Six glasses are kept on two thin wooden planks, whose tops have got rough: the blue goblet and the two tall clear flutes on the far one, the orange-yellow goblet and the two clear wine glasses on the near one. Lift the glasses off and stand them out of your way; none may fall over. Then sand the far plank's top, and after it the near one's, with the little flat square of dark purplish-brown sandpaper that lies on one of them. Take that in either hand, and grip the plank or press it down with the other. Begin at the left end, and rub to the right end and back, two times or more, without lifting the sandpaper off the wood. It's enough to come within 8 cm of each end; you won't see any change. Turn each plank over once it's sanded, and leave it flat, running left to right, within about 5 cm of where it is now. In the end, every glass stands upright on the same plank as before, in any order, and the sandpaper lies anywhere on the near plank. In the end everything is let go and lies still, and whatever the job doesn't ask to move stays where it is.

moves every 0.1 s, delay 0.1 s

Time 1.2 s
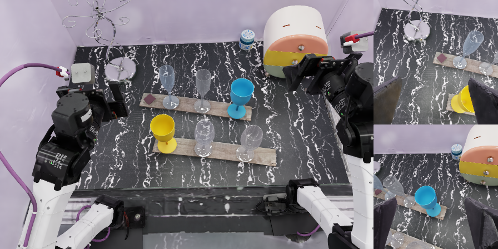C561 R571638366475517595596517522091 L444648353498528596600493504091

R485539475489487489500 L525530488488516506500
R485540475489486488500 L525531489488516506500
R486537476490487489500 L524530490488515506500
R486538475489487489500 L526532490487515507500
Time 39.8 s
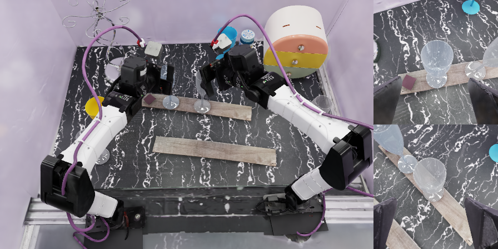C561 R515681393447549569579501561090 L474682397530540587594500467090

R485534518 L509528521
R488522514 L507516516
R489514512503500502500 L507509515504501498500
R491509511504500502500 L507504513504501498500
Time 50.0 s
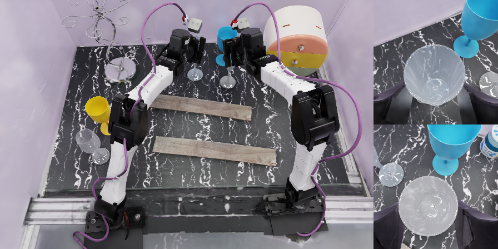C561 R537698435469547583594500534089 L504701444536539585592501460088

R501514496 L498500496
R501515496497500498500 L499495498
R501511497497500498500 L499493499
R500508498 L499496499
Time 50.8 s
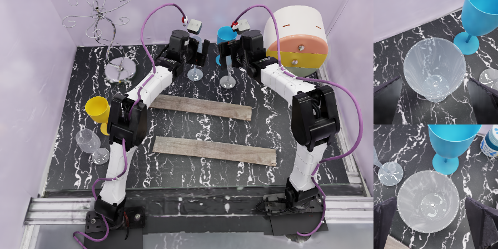C561 R538700434470548582594500534091 L503701443536539585592501460090

R506482484 L494480486
R508467475 L490467479
R512448465 L486451470
R514435459 L484440465
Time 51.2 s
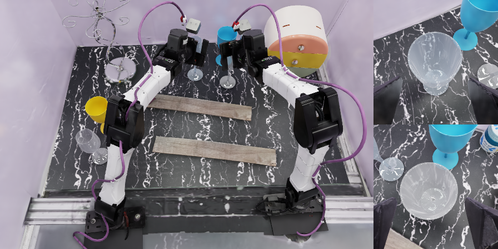C561 R539694429470549582594500534091 L501693438536540584592501460090

R515451459496505503500 L477456464496503503500
R515471461491510505500 L471479464490505506500
R511490472489511505500 L475505473487506508500
R511505479487516506500 L473535479482508511500
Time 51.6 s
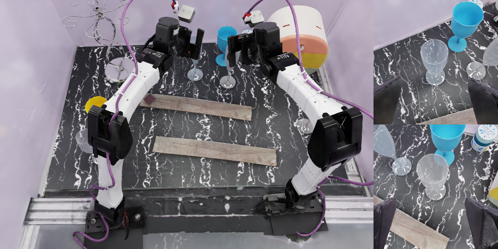C561 R544680418472549582595504530091 L496673427539539584591501458090

R510510483487519508500 L470552484479509514500
R508506487490517507500 L475548487481509512500
R505505487491517509500 L475547487481510512500
R505506487491518509500 L475546487481511512500
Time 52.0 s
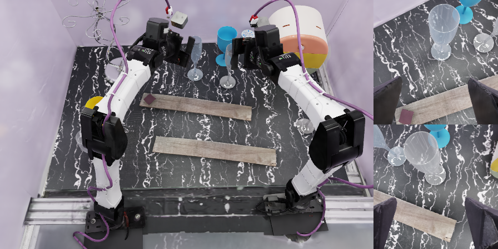C561 R546685415480557580598511516091 L488682422538554575588503453090

R504504489492516508500 L481540491484510510500
R504506488491518509500 L478545491482511511494
R504508487490519509500 L475552489480512513494
R503506489492516508500 L480547491482511511495
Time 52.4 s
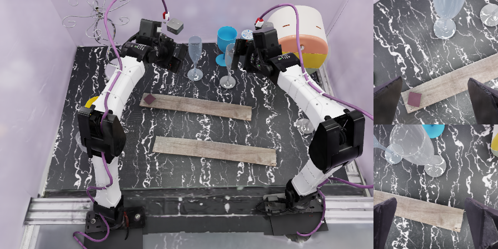C561 R548688411488563577598521498091 L481689418538568563583504445085

R503507489491517508500 L476550489481511511492
R503508489490519509500 L474551486480511512492
R503507491491517507500 L478544488482510510494
R503508491491517507500 L476548490481509511492
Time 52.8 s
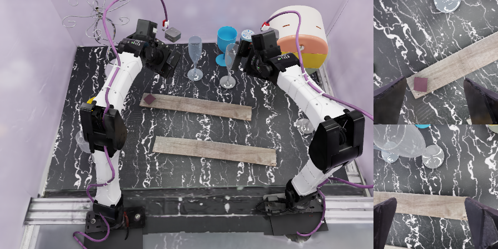C561 R549691408493568573595527484091 L474697415536578551579504439078

R502510492490518507500 L474552490480509511493
R502512493490516507500 L477549491481508510494
R502514493489517507500 L475555493480506512492
R503516492489517507500 L475558494480504513492
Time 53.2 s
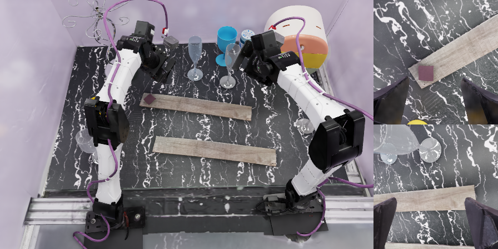C561 R550692405497573568588533467091 L468707413530588536574502433069

R504517492488517506500 L476556497481503513495
R505518491487520507500 L475559495482502513492
R506519491486522508500 L475560494483501513492
R508521490484524509500 L479553492486500510491
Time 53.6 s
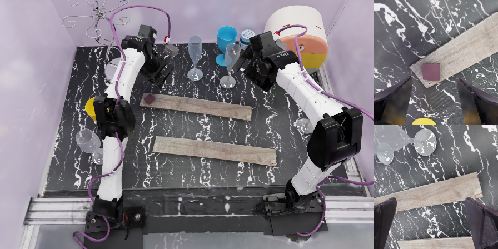C561 R550695403500579562581536454091 L464718415523594526572502431060

R509523488483525509500 L485544494490500507500
R508523487483525510500 L489532495493500504500
R509523486482526511500 L491526496494500503500
R508523485482526511500 L492521498495500502500
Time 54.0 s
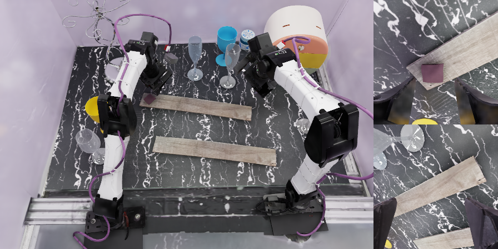C561 R551701399504587549564536432091 L461726413518597519572500431054

R507523485482526512500 L493517500496500502500
R506523484482525512500 L493517500496500501500
R506523483481525512500 L493517500496500501500
R507525482480525512500 L494516499496500501500
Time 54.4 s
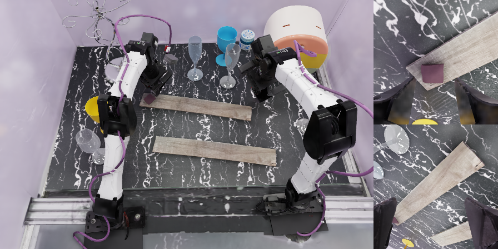C561 R552705397503593538543533416091 L460727413517597519572501431054

R507528480479525512500 L496514498497500501500
R507530478479525512500 L499508497
R507532476478525511500 L501501498
R507534473477525511500 L501500498
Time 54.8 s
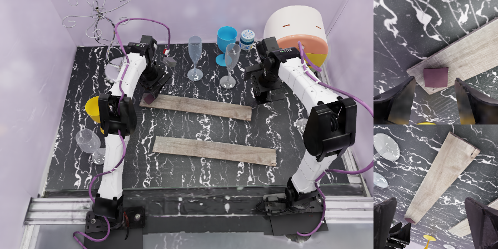C561 R554708395499596528522527406091 L459731413516597516572499431054

R506534474477525512500 L501500498
R506537475477524512500 L501500498
R506539478478523512500 L501499499
R504532482482517508500 L501496501
